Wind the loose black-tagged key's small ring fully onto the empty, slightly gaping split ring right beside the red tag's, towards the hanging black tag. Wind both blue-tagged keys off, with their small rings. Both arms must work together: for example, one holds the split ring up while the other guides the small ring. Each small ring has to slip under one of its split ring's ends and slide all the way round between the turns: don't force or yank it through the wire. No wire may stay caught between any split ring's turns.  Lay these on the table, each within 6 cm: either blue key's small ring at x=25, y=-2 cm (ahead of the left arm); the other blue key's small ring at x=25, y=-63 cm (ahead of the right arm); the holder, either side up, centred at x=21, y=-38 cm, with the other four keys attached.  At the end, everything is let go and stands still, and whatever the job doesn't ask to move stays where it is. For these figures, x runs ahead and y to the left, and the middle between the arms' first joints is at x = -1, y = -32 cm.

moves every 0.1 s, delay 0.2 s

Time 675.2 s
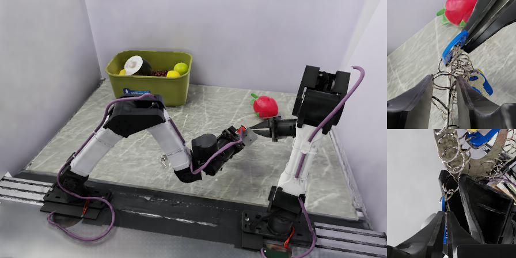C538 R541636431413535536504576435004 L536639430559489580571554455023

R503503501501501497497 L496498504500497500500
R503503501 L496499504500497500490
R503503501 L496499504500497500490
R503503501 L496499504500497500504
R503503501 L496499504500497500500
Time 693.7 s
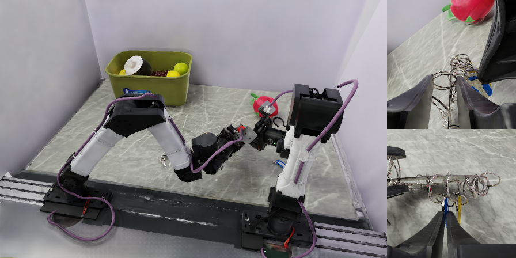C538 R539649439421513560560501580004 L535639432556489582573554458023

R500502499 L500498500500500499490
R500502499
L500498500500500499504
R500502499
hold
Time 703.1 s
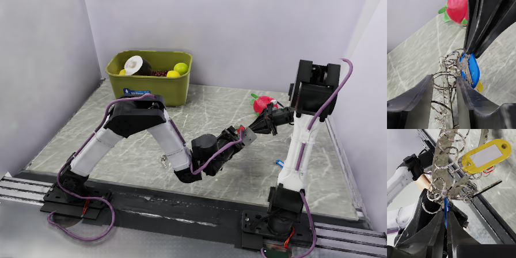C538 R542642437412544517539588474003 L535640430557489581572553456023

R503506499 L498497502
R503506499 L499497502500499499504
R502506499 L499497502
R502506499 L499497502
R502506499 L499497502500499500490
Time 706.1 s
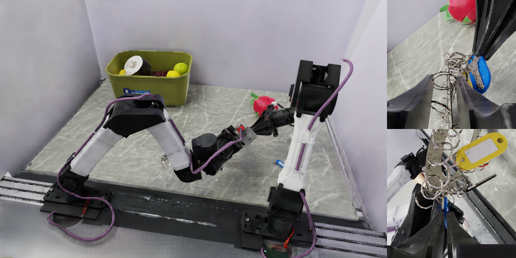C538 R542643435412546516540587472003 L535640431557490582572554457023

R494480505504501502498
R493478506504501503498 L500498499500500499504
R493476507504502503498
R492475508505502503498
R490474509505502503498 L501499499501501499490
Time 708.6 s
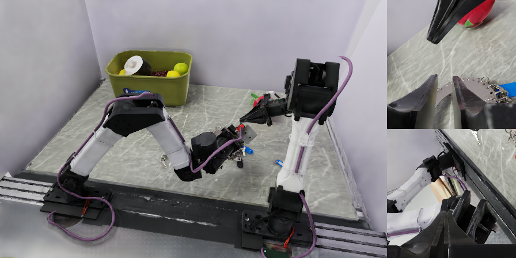C538 R536631439410539521533591474000 L535638432557489582573553457015

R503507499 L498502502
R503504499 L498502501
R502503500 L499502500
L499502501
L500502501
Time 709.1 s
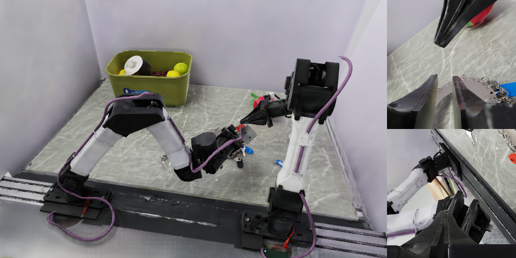C538 R537633439411541520535590473000 L535638432556489582573553457015

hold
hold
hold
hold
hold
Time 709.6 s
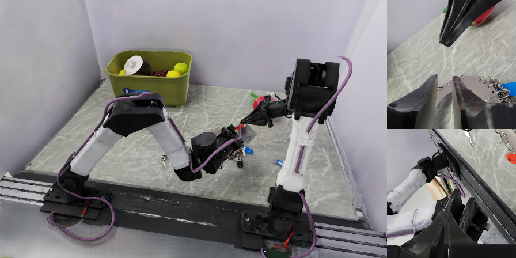C538 R537634439411542520536589473000 L534638432555489582573553458015

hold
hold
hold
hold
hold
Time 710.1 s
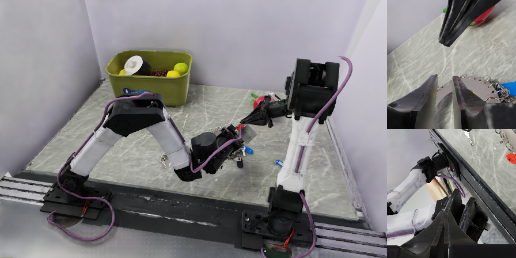C538 R537634439411542520536589473000 L534638432556489582573553458015

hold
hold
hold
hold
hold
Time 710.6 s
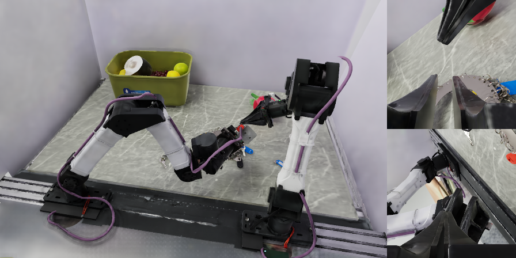C538 R537634439411542520536589473000 L535639432556489582573553458015

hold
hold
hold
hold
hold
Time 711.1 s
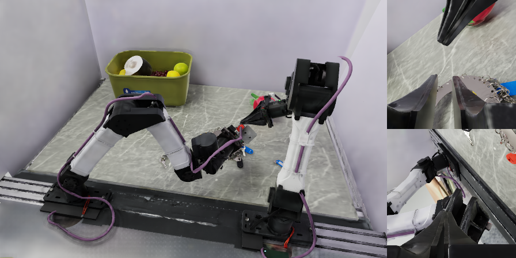C538 R537634439411542520536589473000 L535639432556489582573553458015

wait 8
R513505504503500499514 L499503504495504504500
R525512509506500497507 L498506509490508508500
R525512508506500497506 L498506507490508508500
R527519507507499496500 L496502512487509509500
R526523506508497495500 L497501513485510509500
R521520505507497495500 L497505509487509509500
R521527506507497494506 L496509509486510511500
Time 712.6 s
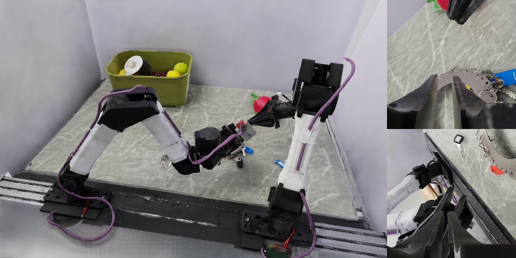C538 R545638444412541525536591479005 L536642434562501579566554447015

R521531506508497493506 L497513507484511513500
R517526506507497493505 L498510505487510511500
R517532508508497492500 L499504507486510510500
R518535510510497492500 L503499508485511509500
R515530509509497492500 L503494506487509506500
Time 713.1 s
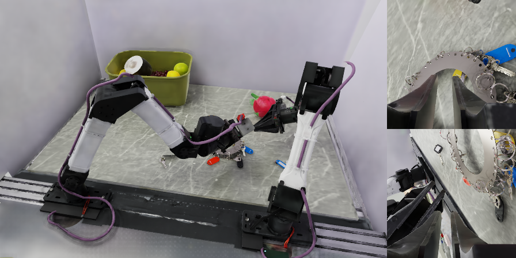C538 R552647447413542526540591486010 L535648438567524570552552432015

R512522506506498494500 L503493507486510507500
R507511501504499495500 L502496506484511509500
R505504500503499496500 L504499507482513511500
R504503499502499496500 L503500508481513512500
R504503498501499496500 L501507507480514514500
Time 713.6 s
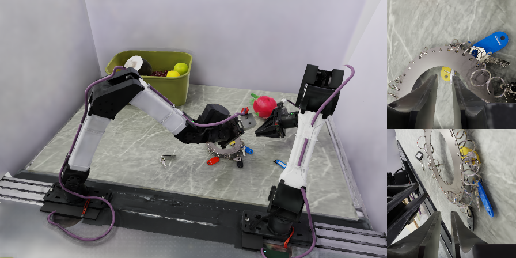C538 R555655450414544528543590492010 L537652441571543556537544419015

R503502497501499497500 L500517503479515516500
R503502498501499497500 L499528501477516519500
R502500498 L496535499477516521500
R501500498 L493534498478516521500
L491528496480515518500
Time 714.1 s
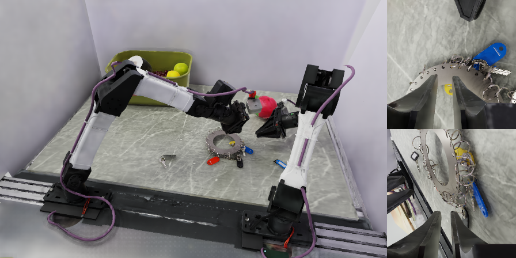C538 R556656450415545528546589494010 L543651448571563532519526405015

R500498499 L490523495483513516500
R499497499 L488517493488510512500
R499497499 L488515494489509511500
R499497499 L489514495489510511500
R499497499 L494512500489510510500
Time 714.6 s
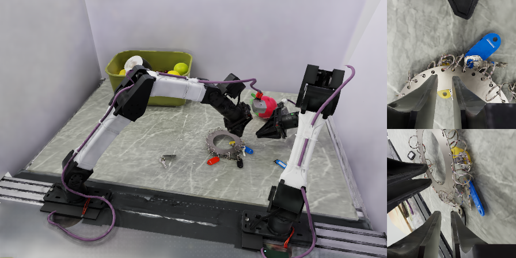C538 R556656450416546528547588494010 L544657448563577512506510401015

R499498499 L493513502489510510500
R499498499 L487513498491508510500
L484512494493506508500
L483509492495504507500
L488504494496504504500
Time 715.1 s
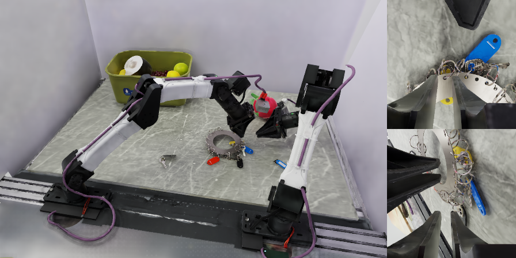C538 R556656450416546528547588495010 L546659451559581501499503400015

L491503496497503503500
L492502497498503502500
L494500499
L496500501
L497500501
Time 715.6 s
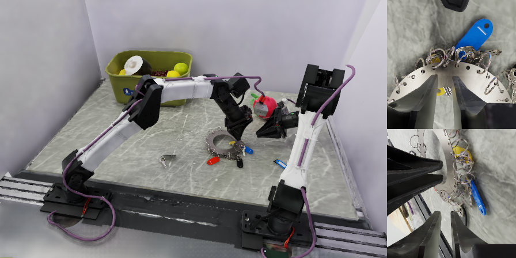C538 R556656450416546528547588495010 L543660449555583497496499400015

L498499500
hold
hold
hold
L500498499
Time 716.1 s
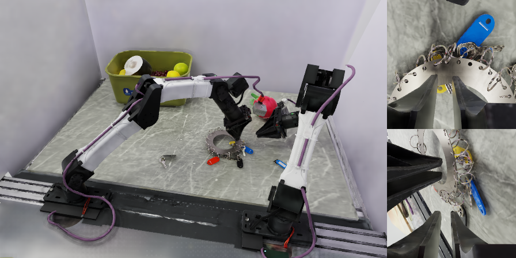C538 R556656450416546528547588495010 L542661449555584496495498400015

L501497499
L501496500
L502494501
L503494501
R499501500507497498500 L502493501499504492500
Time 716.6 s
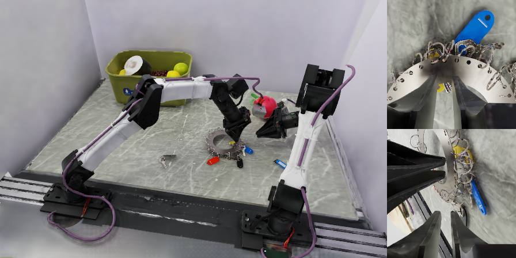C538 R556656450416546528547588495010 L542662449554584495495498400015

R497502499513495496500 L501491502498508485500
R496503499520492493500 L501489503496512479500
R497503501526490491500 L503485508497513474500
R498504505529489490500 L510483511498514471500
R498506506530489490500 L512481508498516469500
R497507506530488490500 L514477505498517468500
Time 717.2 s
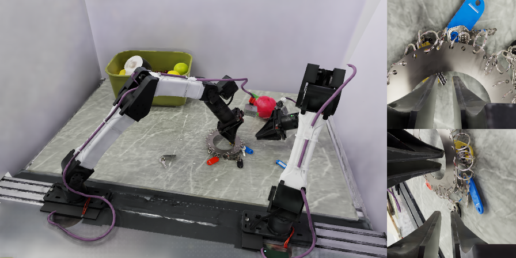C538 R555656447416546529550586507010 L538663448563576485487491401016

R495507507531488490500 L513475503498517468500
R495506508532487490500 L511474502499517468500
R495505509532487490500 L510474503499517468500
R495504510532487491500 L509476502500514474500
R495504510532488491500 L509478501502510481500
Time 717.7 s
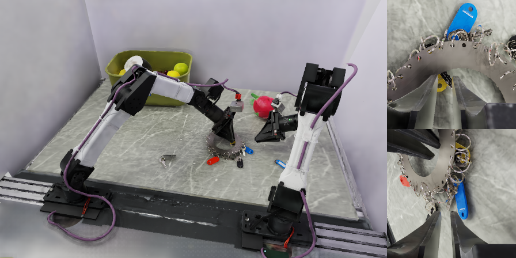C538 R554659445418547533557572539010 L538663450580551468469490406016

R494504510532488491500 L507486499502506489500
R494503511532487491500 L504494497501504494500
R494502513532487491500 L502498497501503496500
R494502513532487491500 L502499497500502497500
R494503512532487492500 L501500498
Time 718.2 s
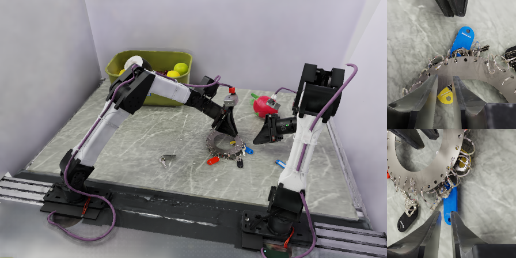C538 R553660445418546535557554562010 L539657451584539463462496408016

R494502512532487492500
R494501513532487491500
R494501512532487491500
R494500513533487491500
R494500513533487491500 L499502500
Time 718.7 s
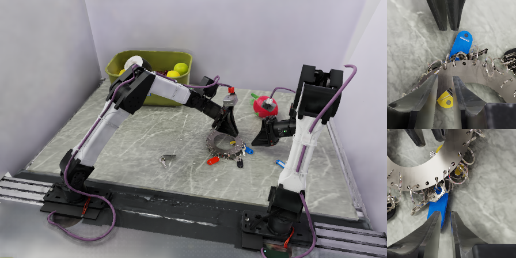C538 R551663445418543538552527581010 L540657451585537462460498408016

R495499512525490494500
R496497512518493496500
R496495511513495498500
R496496509510496499500
R496496507508497500500
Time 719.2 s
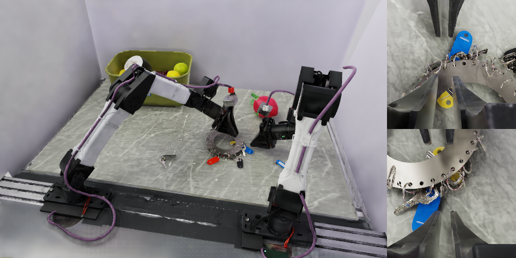C538 R551664446418541539544503590010 L540657451585537462460498408016

R495497506506497501500
R496498505504498501500
R497499503503498501500
R499500502
hold
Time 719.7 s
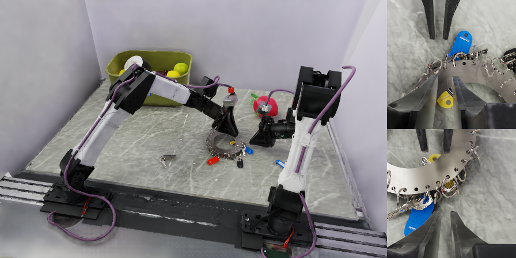C538 R550663448417539540542496591010 L540657451585537462460498408016

R501502500
R501502500
R501502500
R501502500
R501502500
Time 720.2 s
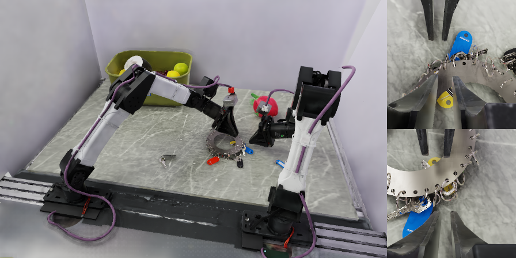C538 R549663448416537540541494591010 L540657451585537462460498408016

hold
hold
hold
hold
hold
hold
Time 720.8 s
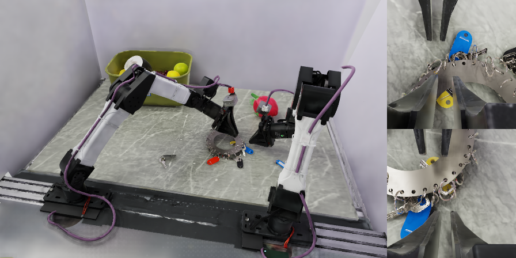C538 R549663449416538540541495591010 L540657451585537462460497408016

R498502497
R497503495
R496503494
R494504492
R493504492
R494502494
R493501497
R493500500
R494500500
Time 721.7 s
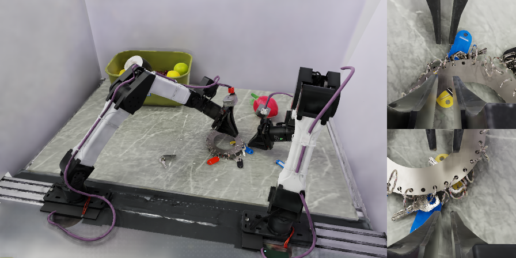C538 R548665446416538539541497591010 L540657451585537462460497408016

R495499499
R498499499
R498499498
R497499498
R498499498
